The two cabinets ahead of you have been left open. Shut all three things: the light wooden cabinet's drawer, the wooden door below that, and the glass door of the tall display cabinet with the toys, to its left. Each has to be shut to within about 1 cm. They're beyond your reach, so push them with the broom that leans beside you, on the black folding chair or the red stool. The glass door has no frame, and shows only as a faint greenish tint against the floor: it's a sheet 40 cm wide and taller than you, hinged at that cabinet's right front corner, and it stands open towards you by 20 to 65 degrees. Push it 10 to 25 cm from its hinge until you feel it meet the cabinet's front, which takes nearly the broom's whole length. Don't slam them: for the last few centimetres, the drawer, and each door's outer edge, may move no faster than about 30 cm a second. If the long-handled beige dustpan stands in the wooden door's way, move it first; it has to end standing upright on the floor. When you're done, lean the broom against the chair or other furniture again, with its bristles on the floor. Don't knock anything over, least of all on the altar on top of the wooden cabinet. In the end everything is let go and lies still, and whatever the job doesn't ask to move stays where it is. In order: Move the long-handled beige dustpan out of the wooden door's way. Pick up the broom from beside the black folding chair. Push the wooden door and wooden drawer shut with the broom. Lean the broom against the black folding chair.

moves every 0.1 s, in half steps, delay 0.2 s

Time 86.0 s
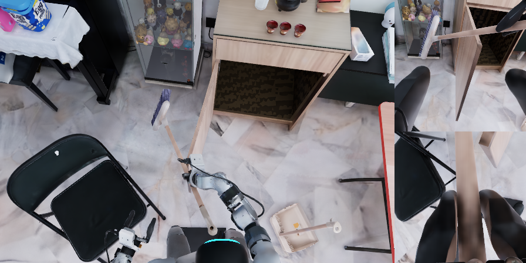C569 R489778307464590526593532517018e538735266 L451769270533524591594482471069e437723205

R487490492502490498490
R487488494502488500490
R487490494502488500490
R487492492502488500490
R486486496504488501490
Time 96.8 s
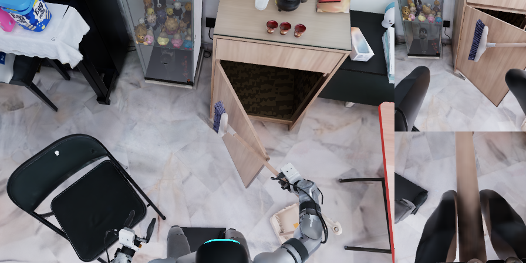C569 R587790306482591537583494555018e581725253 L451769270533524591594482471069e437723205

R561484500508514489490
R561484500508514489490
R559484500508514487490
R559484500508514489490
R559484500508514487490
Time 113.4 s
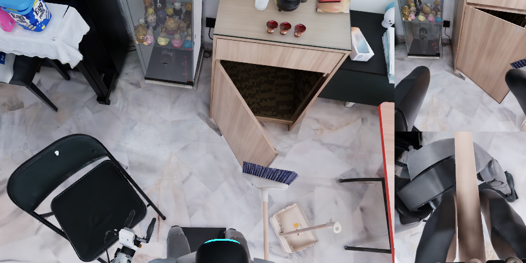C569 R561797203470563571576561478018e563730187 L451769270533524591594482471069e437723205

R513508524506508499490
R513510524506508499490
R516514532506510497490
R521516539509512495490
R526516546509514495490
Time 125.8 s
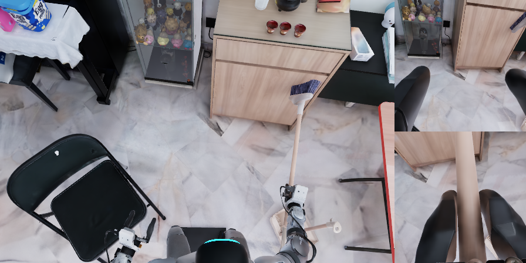C569 R597804303516562577597505475018e576742240 L451769270533524591594482471069e437723205

R503456537519500496490
R501458536517500496490
R502468529514500498490 L512498502498504500500
R501476520510500499490 L524498503498506500500
R502482514508502499490 L534498505496510499500
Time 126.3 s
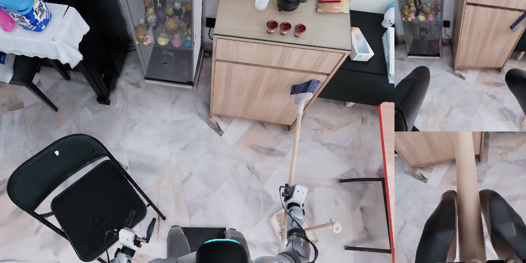C569 R597803303517562577597505475018e576742238 L451769271533524591594482471069e437723205

R501490508504502501490 L538500503496510499500
R502498500500502500490 L538498503496510499500
R506500499498504500490 L534498503498510500500
R505496491 L534498505496510499500
R502490486 L536498505496510499500
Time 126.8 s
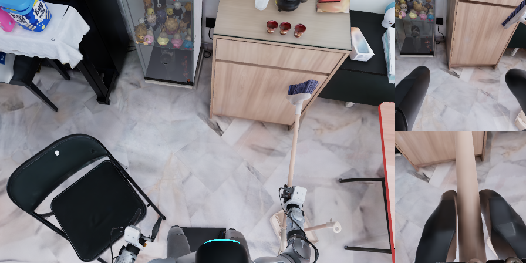C569 R596804301515562577597506476018e577742237 L457769271538526589592481466069e436722206

R500486486504504499490 L538496503496510499500
R497480492508502499490 L538498503496510499500
R499478494508502497490 L540498503496512499500
R500478498508504497490 L534498503498510500500
R507480505508508497490 L534498503498510500500
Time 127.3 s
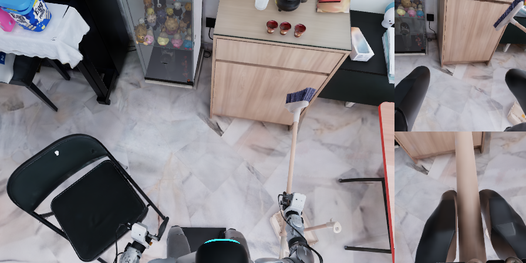C569 R594805294514565575597506476018e579741231 L464768272544528586590480461069e436721207

R511480510508510497490 L536496503498510500500
R517478510511512495490 L538496503496510497500
R519478511511514495490 L540496503496510497500
R521478511510514497490 L540498503496510499500
R517480512508512497490 L534498501496510499500
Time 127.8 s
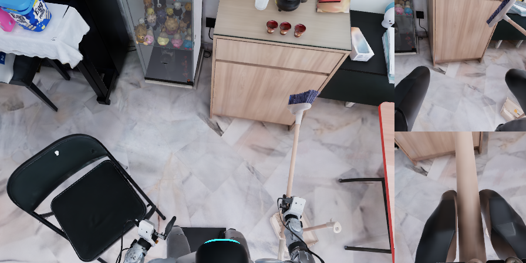C569 R594804291517563576596506473018e580741228 L471768273549529582587479456069e435722209

R515480510508514497490 L534498501496510499500
R517478510510516497490 L536496501496510499500
R521474511510518497490 L538496503498512500500
R520472513512520498490 L540496501498512500500
R519474511510518497490 L538496501496512499500
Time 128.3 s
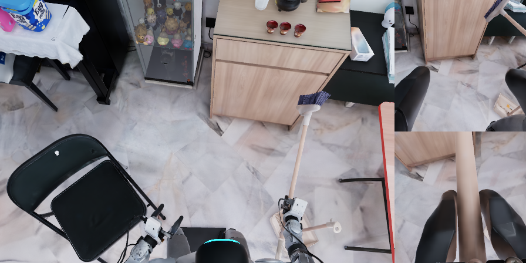C569 R596803290523561576594506466018e580741227 L478768274554532578584477451069e435723210

R519476511510516497490 L534496501496510497500
R518472519512516498490 L534496501496510497500
R517468526512516498490 L536496503496508497500
R516464532512518498490 L540494503496510497500
R514462534512518498490 L540494501496510497500
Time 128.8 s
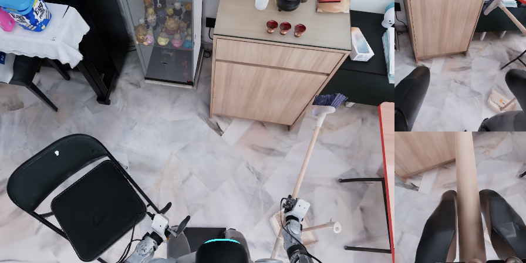C569 R598801290531558575590508457018e580741225 L484767275560534573580475445069e434724213

R516460534514516498490 L540494501496510497500
R514466530512514498490 L534494501498508498500
R510464534512512498490 L532494500498508498500
R505462537512512498490 L532494500498508498500
R503460539512510500490 L534494503498508498500
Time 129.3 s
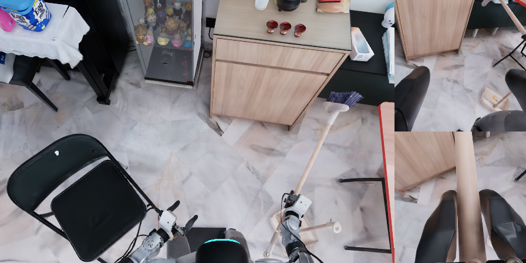C569 R600796294538554575586509449018e580741227 L491767275564535568576473441069e435727215

R503460541512510500490 L532494500498508498500
R503462539512510500490 L532494500498508498500
R503462539512512498490 L532492500498510498500
R501462538512512500490 L532492502498510498500
R502466531510508499490 L524494499498506498500
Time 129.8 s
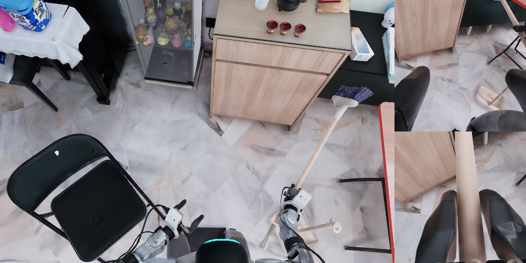C569 R599792300543551575582513445018e580741229 L497767276568536564573472438069e435729218

R498464530510506499490 L526494499496506497500
R492464531508508499490 L528492502498506498500
R488460533510508499490 L532490502499508496500
R486460532510508499490 L532492500497508496500
R483460534510506499490 L532492500496508497500
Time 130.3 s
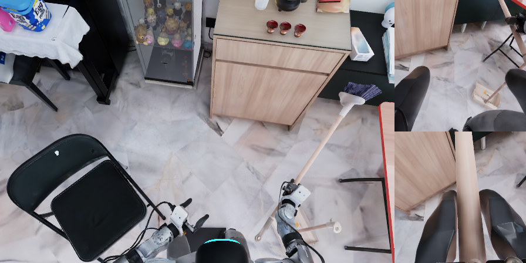C569 R598788304546548574579516441018e579741232 L502766277571537560570472434069e436732221

R485458536510508497490 L532492500496508497500
R483458536510506497490 L532492500498508498500
R488466527508504497490 L526492499499506496500
R487466524508504497490 L526490499499506496500
R482462528508504499490 L528490502498508498500
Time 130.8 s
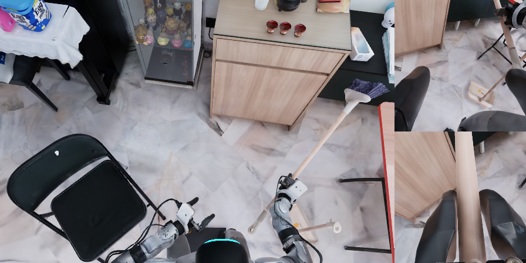C569 R595783308550546573575519437018e578742234 L508766277574538555566470432069e438735224

R480458530508506499490 L530490502498508498500
R478456531508504499490 L532490500498508498500
R478458529508504499490 L532490500499508496500
R478458527508504497490 L532490500499510496500
R478458527510504497490 L528492500496508497500
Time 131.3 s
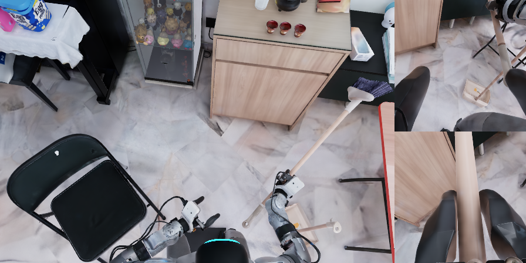C569 R591779312552545572572522434018e577742237 L513766278577538551563468429069e440738227

R482462526508502497490 L524494499498508498500
R485462524508502497490 L522494501498506498500
R485462522508502497490 L522492503498506498500
R483462522508502497490 L522492501498506498500
R483462520508502497490 L520492501
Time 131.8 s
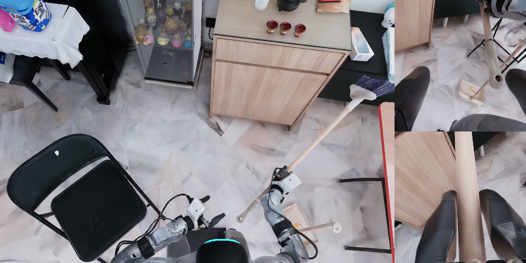C569 R588775314554544571569525432018e576742239 L518765278579539547559466427069e442740231

R485464520506502497490 L518492500500506498500
R487466520506500497490 L518492500500506498500
R487468520506500497490 L518492500
R485468518507500495490 L518490500
R487468518507500495490 L516490502500504498500
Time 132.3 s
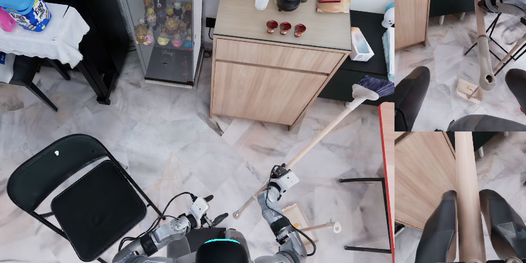C569 R585772316556544570566527430018e575743241 L521765278581540544557465426069e444741233

R490468517507498495490 L514492502
R489468519506498497490 L514492502
R489468519506498497490 L512490502500504498500
R490468517507500495490 L512490502
R490470517506500497490 L512490502
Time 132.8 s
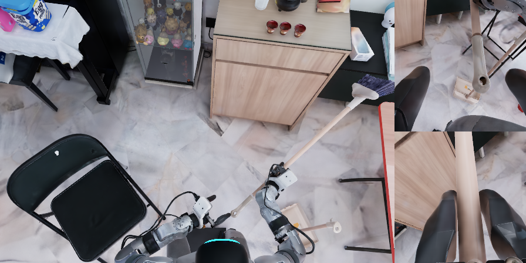C569 R584771316556544570566528430018e574743242 L523765278581540542556464425069e445742235

R490470517507500495490 L514490502503504496500
R489468519507500495490 L514490502503504496500
R490468517507500495490 L514488502503504496500
R490468517507498495490 L514488502503504496500
R490468517507498495490 L514488500500506498500
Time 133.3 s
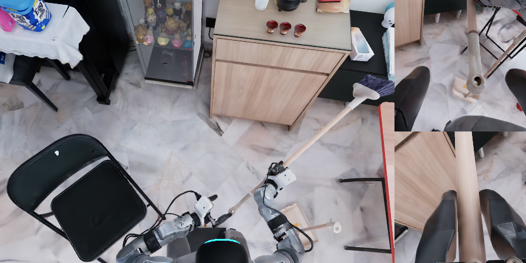C569 R583769317557544569564529429018e574743243 L524766279582540541555464425069e446743236

R490468517507498495490 L514488500
R492472515507498495490 L512488500
R494474515507498495490 L508490501
R494474515507498495490 L506490501
R496474516507498495490 L508488501
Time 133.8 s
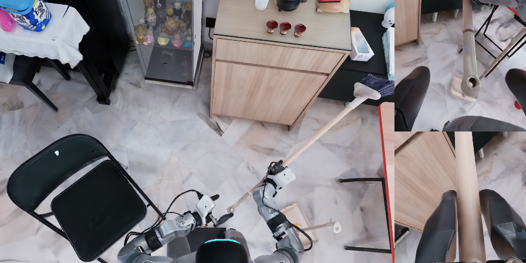C569 R582768317558543569564530429018e573743244 L525765279583541539554463424069e447743237

R496474514507498495490 L506490501
R497480510504498497490 L504492501
R497490506 L502496500
R499494504
R500496502
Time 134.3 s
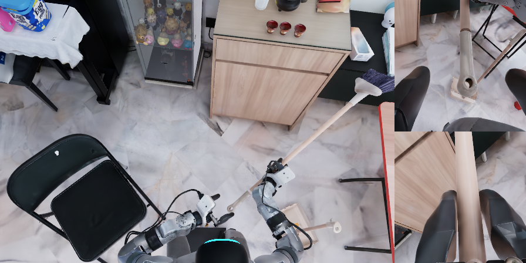C569 R581766319558541571565530430018e573743244 L526764279583540539553463424069e447743238

hold
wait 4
L510504503
L521510509
L525518511
L522524513
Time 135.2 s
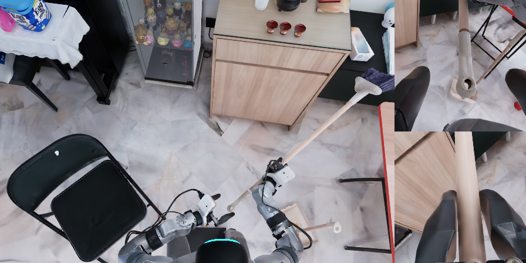C569 R581765319558540571565530430018e573742245 L527764279584539539552463423069e448743238

L520526513
L520526515
L513518510
L515516510
L521516511
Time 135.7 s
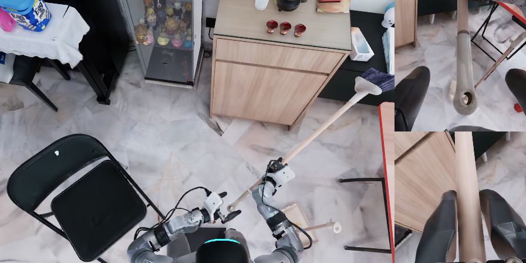C569 R581765319558540571565530430018e573742245 L533767281584539538553463423069e454746241

L524518513
L524520513
L524520515
L515514510
L515516510502500502494
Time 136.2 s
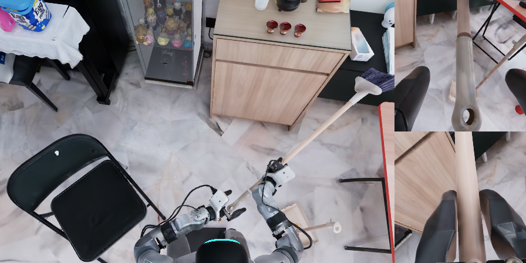C569 R581765319558540571565530430018e573742245 L538770284584539539553463424069e459748243

L519514511502500502494
L524516513
L525518511
L525520511
L524520513
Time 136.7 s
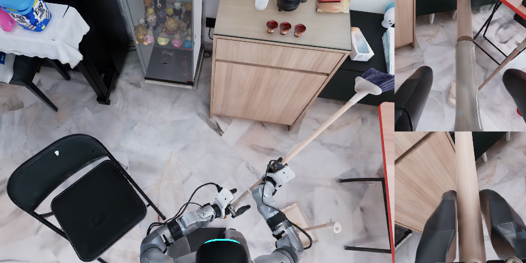C569 R581765319558540571565530430018e573742245 L543773286583540539553463424064e464749245

L522518513
L522516513502500500494
L523514511502500500494
L517512508502500502494
L510514503
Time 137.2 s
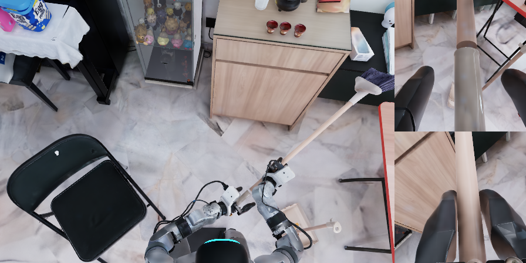C569 R581765319558540571565530430018e573742245 L549776289583539539553463424059e470749247

L504514499499502504460
L503512496499502504460
L501510496499502504460
L501512496499502504479
L501512494499502504479
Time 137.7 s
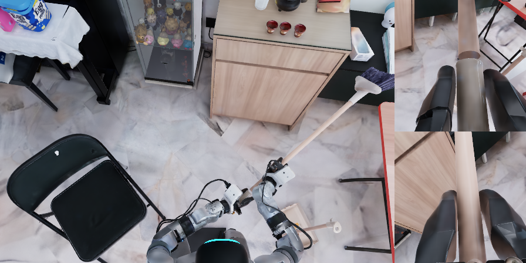C569 R581765319558540571565529430018e573742245 L550776290584538539553463424022e473749248

L501510494499502504479
R498500500500500500540 L501510494
R498500500500500500540 L501510494
R500506498496500499533 L501506496
R503514494494500499513 L508482503505500493490
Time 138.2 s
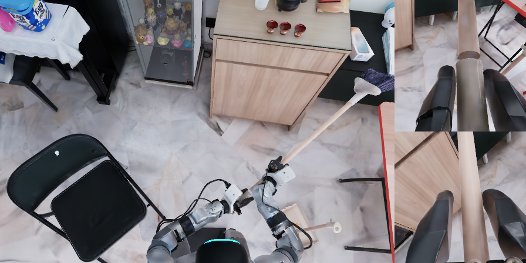C569 R581764320558539572565532431036e573742245 L550778290582542539554464424022e473749248

R503516492494500499500 L516456514510498483490
R503514494 L516456514510498485490
R503510494 L511476506505500493490
R501508496
R501494494498500500510 L497514496
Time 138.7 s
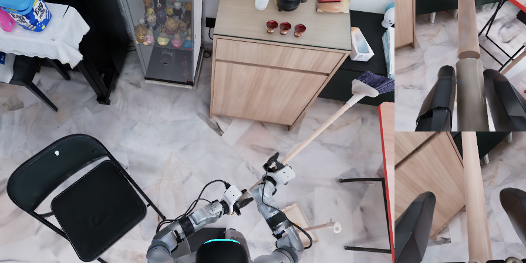C569 R581764320558539572565531431059e573742245 L550777290583540539553464424022e473749248

R503480492498500500510 L494512497
R503468490500500500505 L496506499
R504466488
R504466488
R503466490
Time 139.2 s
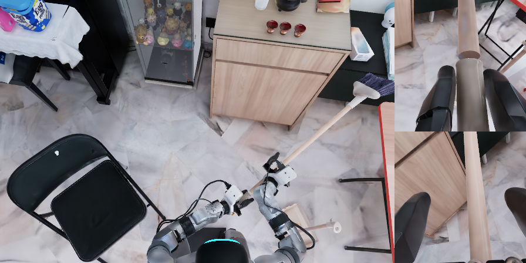C569 R581761318558540571565530430068e575741244 L550778289583541538553464423022e473749248

R503466490
R510470487
R516472484
R520474483
R518472484
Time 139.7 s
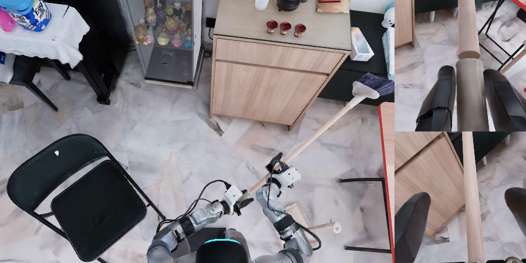C569 R583755316558540571565530430068e579738242 L550778289583541539554464424022e473749248

R518472484
R518474486
R516478486
R518482488
R520488489
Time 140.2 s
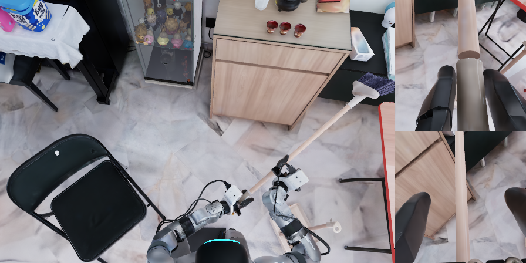C569 R586750312558540571565530430068e583735239 L550778289583541539554464424022e473749248

R519490490
R517490490
R517488492
R517488494
R515490494
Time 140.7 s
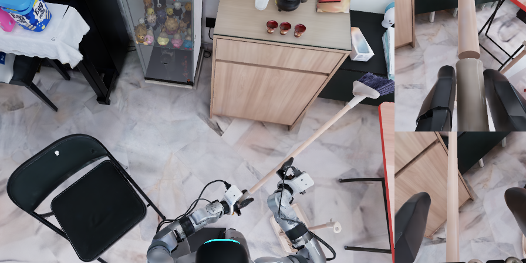C569 R590749310557541571565530430068e585732236 L550778289583541539554464424022e473749248

R515490494
R513490494
R513490496
R513492496
R513492496
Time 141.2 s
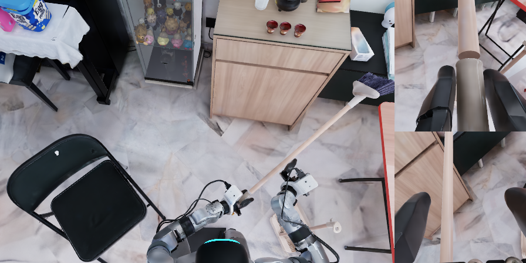C569 R592749308557541571565530430068e586731234 L550778289583541539554464424022e473749248

R513492496
R511490495
R513490496
R513490496
R513490496
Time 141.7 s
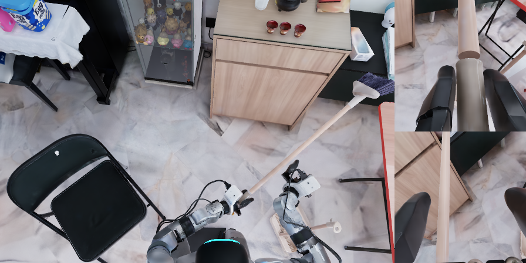C569 R594748307557541571565530430068e587730232 L550778289583541539554464424022e473749248

R513490496
R513490496
R510492497
R506492499
R506492499
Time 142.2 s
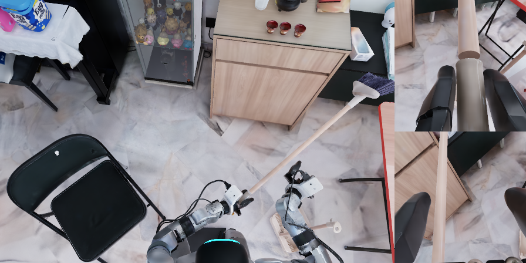C569 R595748306557541571565530430068e588729231 L550778289583541539554464424022e473749248

R506494499
R506494499
R504494501
R502496498
hold
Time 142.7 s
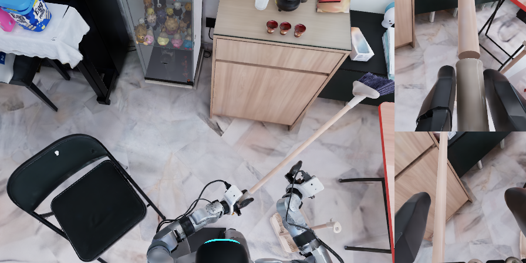C569 R596747306558540571565531430068e588728231 L550778289583541539554464424022e473749248

hold
hold
hold
L475516507503500510490
L448530511505502521490
L454530510504502519490
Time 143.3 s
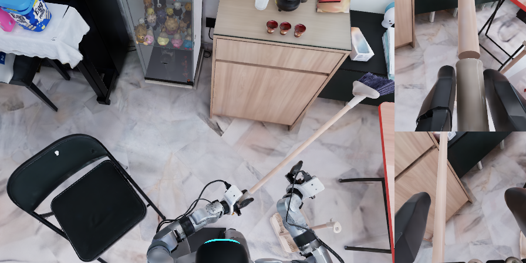C569 R596747306558540571565531430068e588728230 L549778290582541539554465423022e472749248

L451532507503502523490
L446528509505504523490
L431530515508502527490
L427534516506502529490
L425534514506502531490
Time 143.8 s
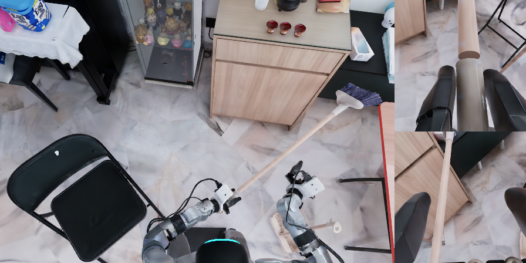C569 R596747306558540571565531430068e588728230 L537785292576553539557476422022e465747249

L429530515506502529490
L427526516508500531490
L423526518508500531490
L427522518508500529490
L423524520508500531490
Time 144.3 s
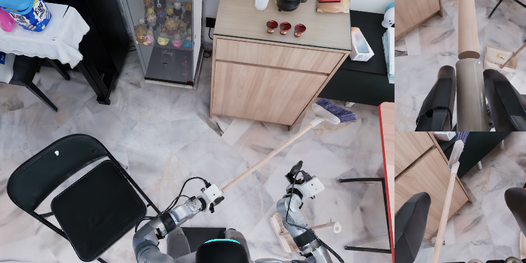C569 R596747306558540571565531430068e588728230 L521792293563567539559491420022e457744250

L419524519508500533490
L425520518508500531490
L421520518508498531490
L413520519507498535490
L418516521508498531490
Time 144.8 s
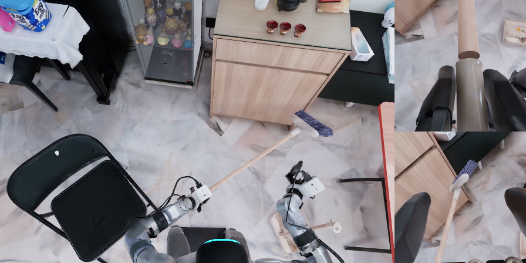C569 R596747306558540571565531430068e588728230 L507797294550577540556506417022e452740250

L413516519507498535490
L409516518509498536490
L417512519510498534490
L409512520509496536490
L402510521509498540490
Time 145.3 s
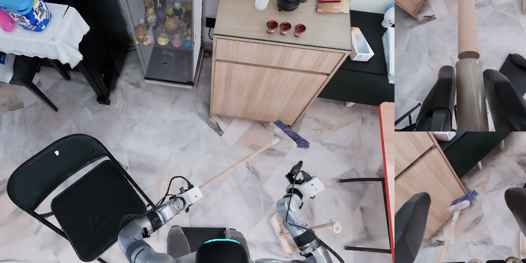C569 R596747306558540571565531430068e588728230 L492801295534585540550520416022e448737250

L410508522509496536490
L405508518507496539490
L395508516507498541490
L403502517507498537490
L397502516507496539490
